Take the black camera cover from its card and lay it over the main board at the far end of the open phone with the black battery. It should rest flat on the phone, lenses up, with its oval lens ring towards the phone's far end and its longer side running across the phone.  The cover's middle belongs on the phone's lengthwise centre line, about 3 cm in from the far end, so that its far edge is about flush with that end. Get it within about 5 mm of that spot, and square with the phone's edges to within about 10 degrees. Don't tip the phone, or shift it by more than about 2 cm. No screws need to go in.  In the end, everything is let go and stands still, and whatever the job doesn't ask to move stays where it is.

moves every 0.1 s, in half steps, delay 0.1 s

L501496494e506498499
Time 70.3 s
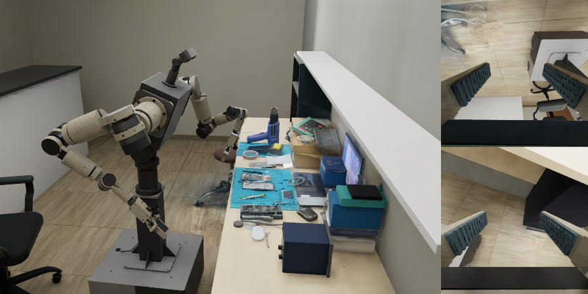C519 R447711586570570488506477403077e337621609 L504719805463593505482499402076e486669834 E500558

L500480476496502503500e519490495
L499462456494504503500e535482490
L497446446495504505500e548472486
L491434445497508507500e556464483
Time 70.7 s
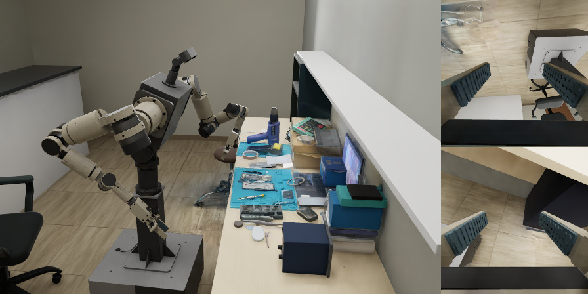C519 R447711586570570488506477403077e337621609 L504713798460592503481495402076e492666832 E500558

L484426454501510506500e560456482
L478422467505510505500e560450482
L474424480509512505500e556448483
L477430494511510504500e550448484
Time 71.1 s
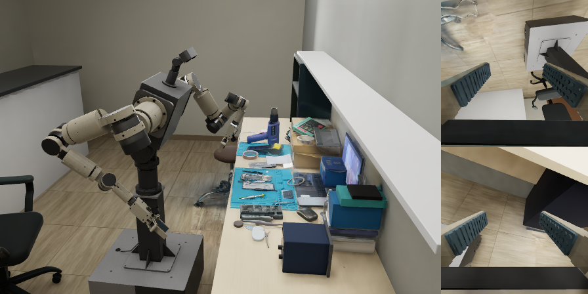C519 R447711586570570488506477403077e337621609 L499696789456589508474496404076e504656829 E500558

L478442504513508504500e538454486
L483458507512508502500e529464489
L491476508506504499500e515478493
L499490504e504494499
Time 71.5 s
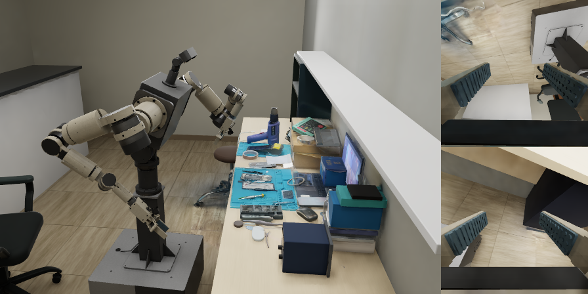C519 R447711586570570488506477403077e337621609 L494685789454587518468503405076e512647826 E500559

hold
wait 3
B502495497
B504491493
B505486491
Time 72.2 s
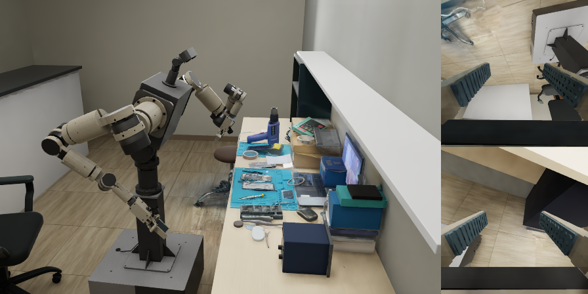C519 R447711586570570488506477403077e337621609 L494684789455587519468503405076e513647825 E500559

B506483490
B507482489
B507482489
B507482489
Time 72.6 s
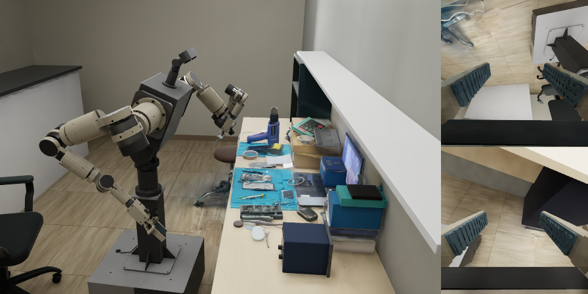C519 R445711581570570487504477403077e336621606 L496684784455587520466503406076e515647819 E500558

B507481489
B507481488
B507481488
B507482488
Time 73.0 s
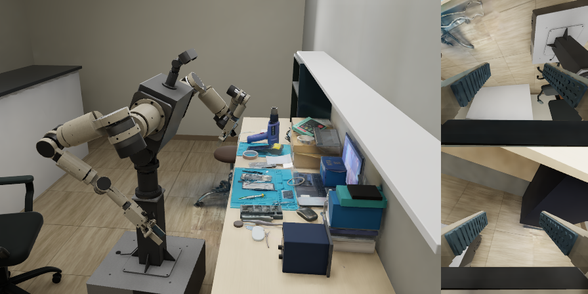C519 R443711575570570485502477403077e335621603 L498684777455587520464503407076e518647812 E500558

B507482488
B506482489
B506482489
B506482489
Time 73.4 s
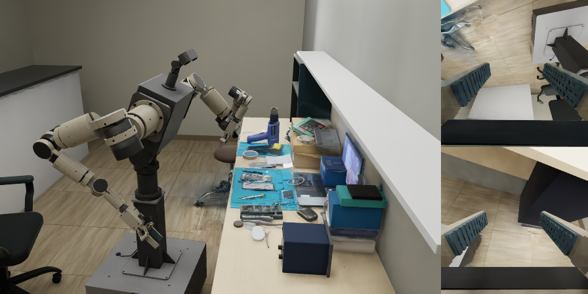C519 R441711569569570483500477403077e333621599 L501684770456587521462503408076e521647805 E500558

B507482489
B507482488
B507481488
B507481488
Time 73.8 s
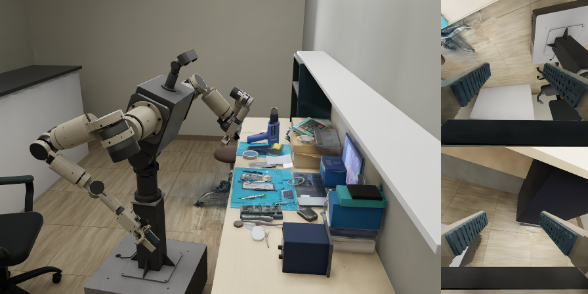C519 R439711564569570482498477403077e331621596 L503684763456587522460503408076e524647797 E500558

B507481489
B507482489
B507482489
B507482488
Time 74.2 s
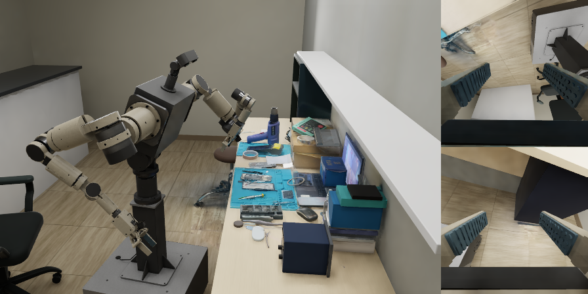C519 R436711558569570480496477403077e330621593 L505684756457587523458503409076e527647790 E500558

B507482488
B507482488
B507482488
B507482489
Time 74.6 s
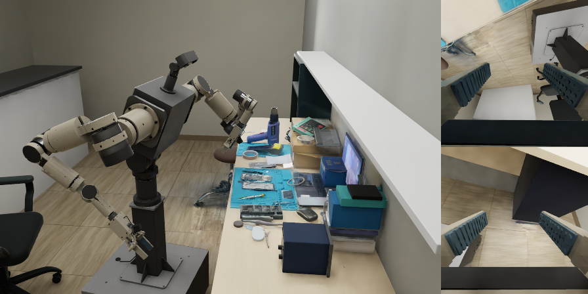C519 R434711553568570479493477403077e328621590 L506684749457587524456503410076e529647782 E500558

B507482489
B507481489
B507481489
B507481488
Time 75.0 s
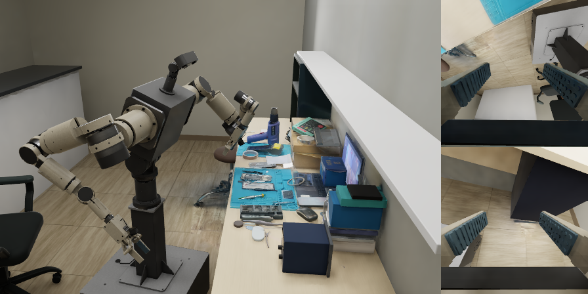C519 R431711547568570478491477403077e326621586 L508684742458587525454503411076e532647775 E500558

B507482488
B507482488
B507482488
B507482489
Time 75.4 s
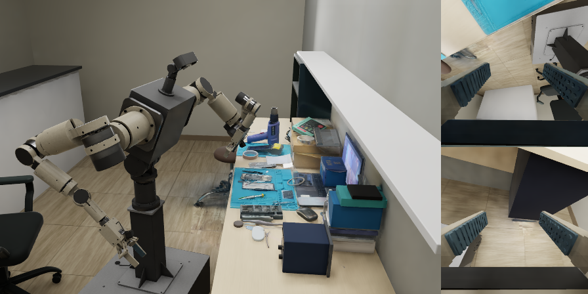C519 R428711542567570476489477403077e324621583 L510684734458587526452503412076e534647767 E500558

B507482489
B507482489
B507482489
B507482488
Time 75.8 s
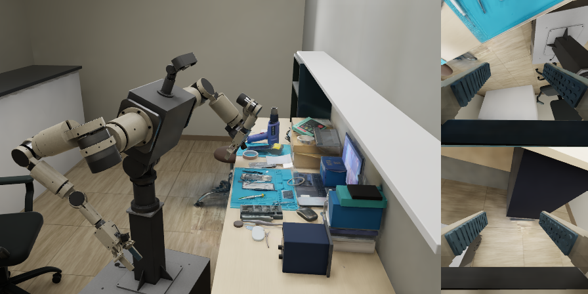C519 R425711536567570475487477403077e322621580 L511684727459587527450503413076e536647759 E500558

B507482488
B507482488
B507482489
B507482489
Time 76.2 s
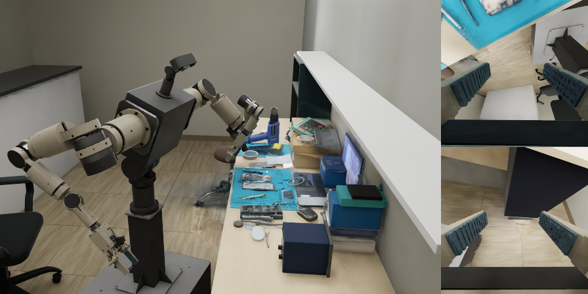C519 R422711531566570473485477404077e320621577 L512684720460587528448503415076e538647751 E500558

B507482489
B507482489
B507482488
B507482488
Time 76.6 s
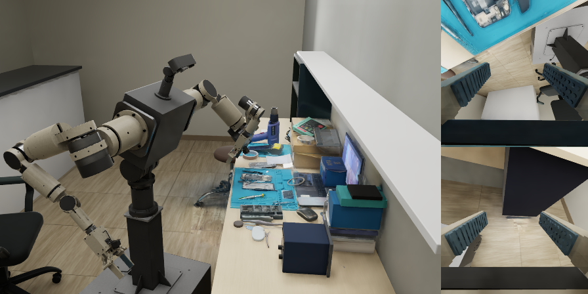C519 R419711526566570472483477404077e318621574 L513684713460587529446503416076e539647744 E500558

B507482488
B505486492
B504491495
B502495497
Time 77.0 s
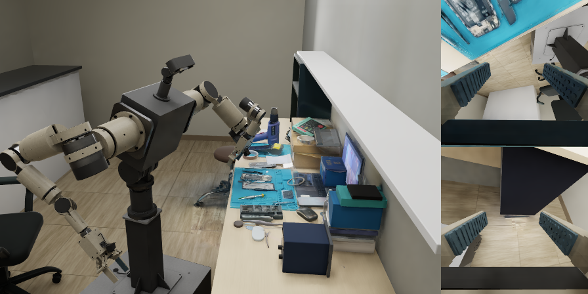C519 R416711521565570470481477405077e316621572 L514684706461587530445503417076e541647737 E500558

hold
hold
hold
hold
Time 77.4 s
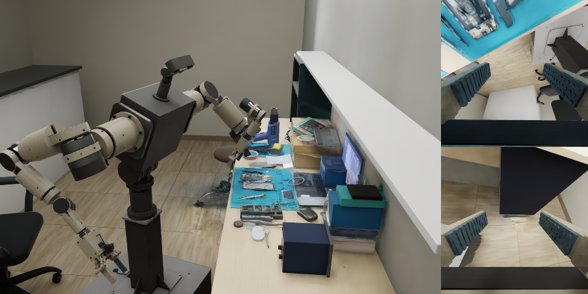C519 R416711520565570470480477405077e316621571 L514684705461587530444503417076e541647734 E500558

L503502492e500500496
L512506473497494497500e500500489
L528510450491486495500e499502483
L545514429486480493500e498502477
L558516414484476490500e498500470
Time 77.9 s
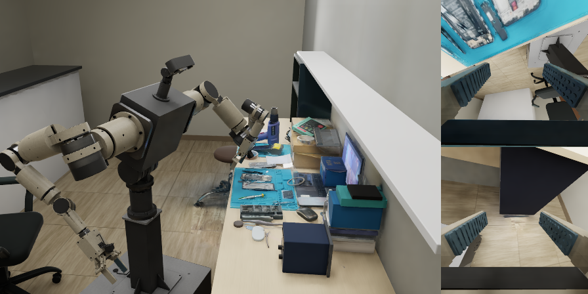C519 R416711520565570470480477405077e316621571 L519686696461589523451501413076e541647731 E500558

L573518410485474487500e499498463
L586518408484474485500e496496458
L597516414485474482500e495496456
L604516424489474481500e495494454
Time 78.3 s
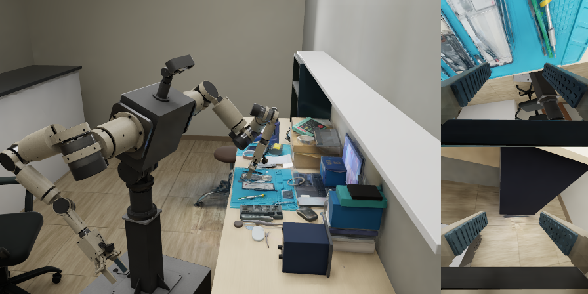C519 R416711520565570470480477405077e316621571 L537690676469595504470494405076e540646723 E500558

L604518438492476482500e492494453
L602518454495480480500e491492456
L596518470500484480500e491492456
L584518482503488483500e490492458
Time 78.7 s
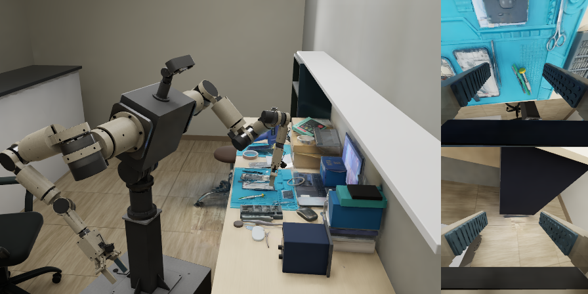C519 R416711520565570470480477405077e316621571 L561694664485599495486493401076e539645713 E500558

L568516491506490484500e491492465
L556514499507494486500e490494469
L543512503506498489500e491494475
L530508504506500493500e494494483
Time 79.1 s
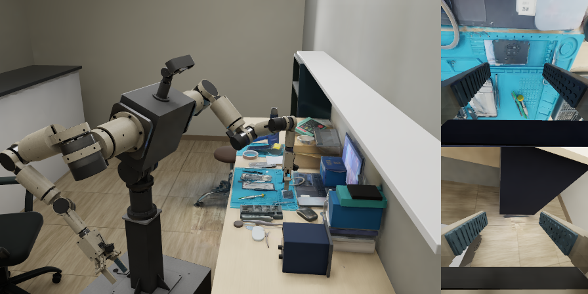C519 R416711520565570470480477405077e316621571 L576698663497600499492498400076e537643706 E500558

L517504503e497494488
L504500500e498500496
hold
hold
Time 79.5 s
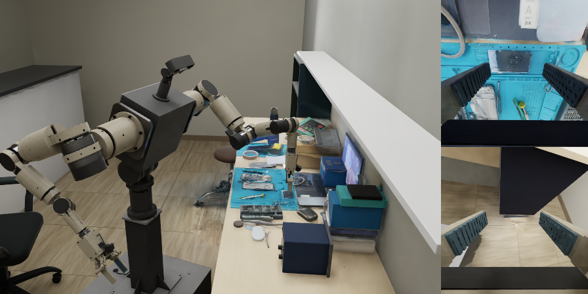C519 R416711520565570470480477405077e316621571 L579699663499600501492501400076e536643703 E500558

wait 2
L501512502500500496500
L502524504500500491500
L498528505500500491500
L498528505500500491500
L500526504499500494500
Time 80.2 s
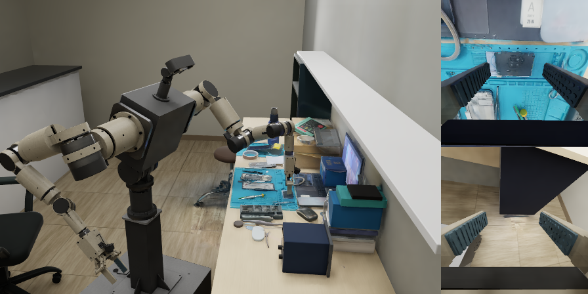C519 R416711520565570470480477405077e316621571 L579703664506600501492501400076e533648705 E500558

L500524504
L501524502
L500514500
L501506502
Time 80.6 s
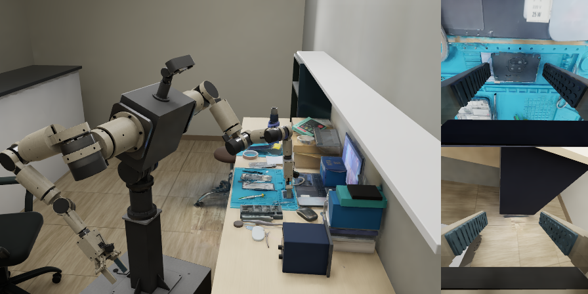C519 R416711520565570470480477405077e316621571 L579708664508600500492501400076e532651707 E500558

L501506502
L498504501500500500494e492504493
L500502500500500500494e494504492
L499502498500502500488
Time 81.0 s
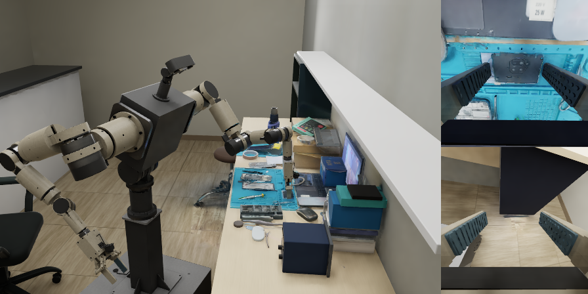C519 R416711520565570470480477405077e316621571 L580709664508600500492501400073e531652707 E500558

L500500500500502500488
L500500500500500500488
L500500500500500500488
L500500500500500500494
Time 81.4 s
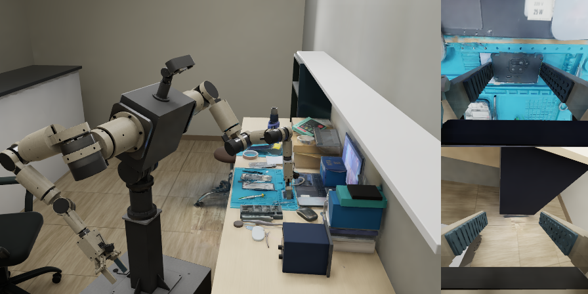C519 R416711520565570470480477405077e316621571 L580709664508600500492501400068e531652706 E500558

L500500500500500500494
L500498500500500500494
L500496500500500500504
L500496500
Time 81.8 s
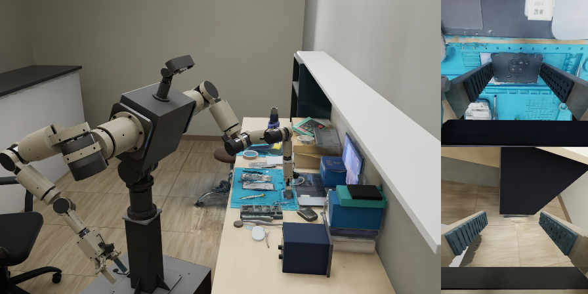C519 R416711520565570470480477405077e316621571 L580709664508600500492501400068e531652706 E500558

L500496500
L500486500
L500478500
L498476501
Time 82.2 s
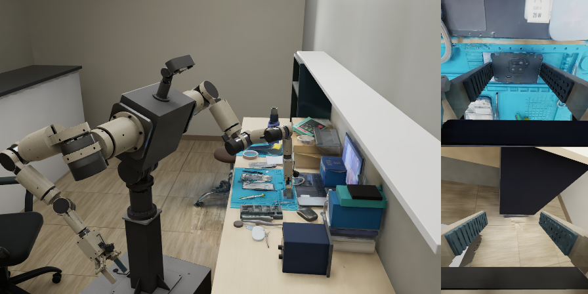C519 R416711520565570470480477405077e316621571 L579707665508600500491501400068e531651706 E500558

L495474504
L495474504
L495474504
L495476504
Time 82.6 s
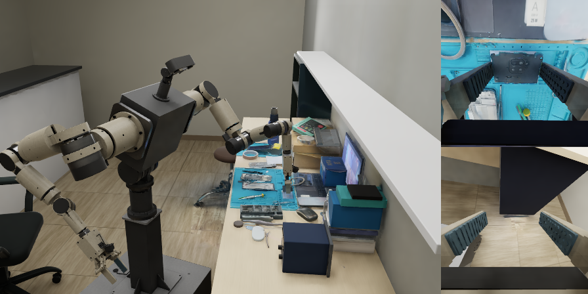C519 R416711520565570470480477405077e316621571 L578701665508600500491501400068e532650706 E500558

L498488501e497498488
Le495500489
hold
hold
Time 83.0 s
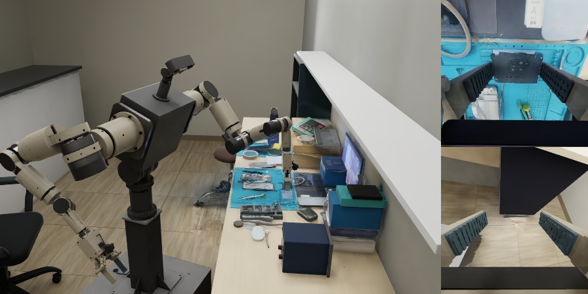C519 R416711520565570470480477405077e316621571 L578699666508600500492501400068e531650705 E500558

hold
L498502510501498502500e501502508
L492508536498498505500e508512536
L485514568493498510500e512526574
L475514595494500511500e511528601
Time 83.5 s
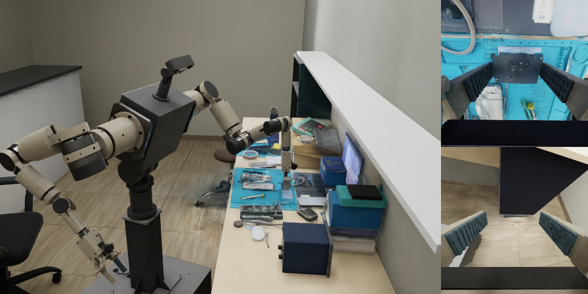C519 R415711520565570470480477405077e316621571 L577700671505600498492499400068e533652711 E500558

L462508614499504512500e508524617
L452502626502508510500e503516626
L447494624504512509500e498506624
L443488614506516508500e494496611
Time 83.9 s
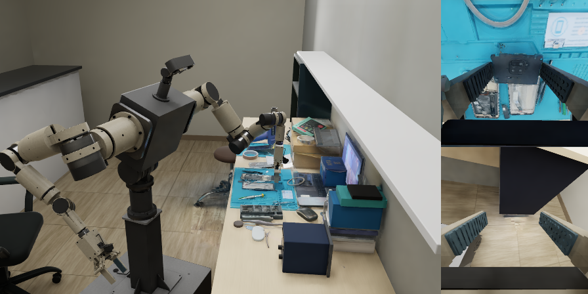C519 R415711520565570470480477405077e315621571 L567701695495600497487497401068e534656735 E500558

L452488588507514506500e492492583
L471492553505508502500e496492548
L490498518e499496516
hold
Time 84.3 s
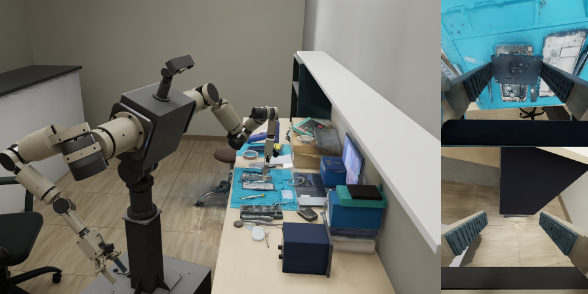C519 R416711520565570470480477405077e316621571 L558699711492600501479500402068e532655751 E500558

hold
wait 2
L504510500
L507522501501498502500
L507526501
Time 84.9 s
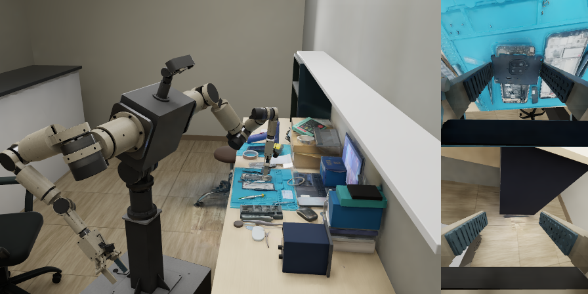C519 R416711520565570470481477405077e316621571 L558700712492600502479500402068e532655752 E500558

L508526499e503492516
L504522500e502492519
L500520504
L498514501
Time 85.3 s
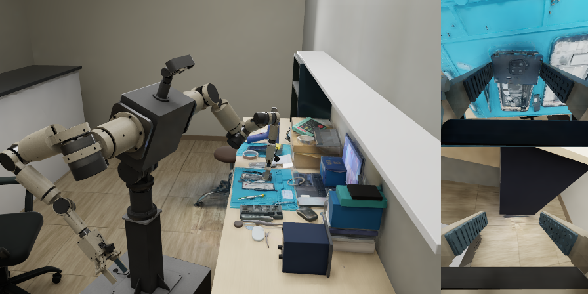C519 R416711520565570470481477405077e316621571 L560706711491600502480500402068e532655754 E500558

L500508500
L500504500502500499514
L500502500502500499509
L500500500500500500507
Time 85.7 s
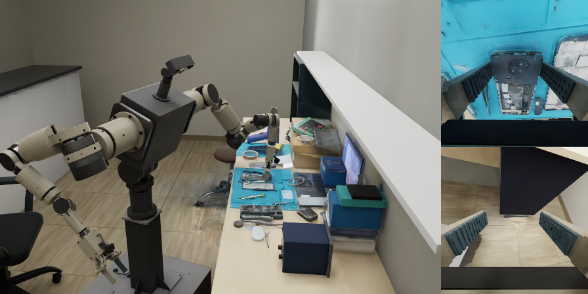C519 R416711520565570470481477405077e316621571 L560707712491600503480501402071e531655755 E500558

hold
hold
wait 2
L499488498
L499476498
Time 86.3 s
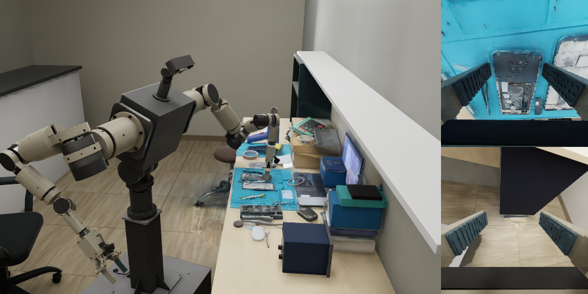C519 R416711520565570470481477405077e316621571 L559707712491600503480501402075e531655755 E500558

L502478499
L503478497e514482507
L504476494e516476506
L505474498
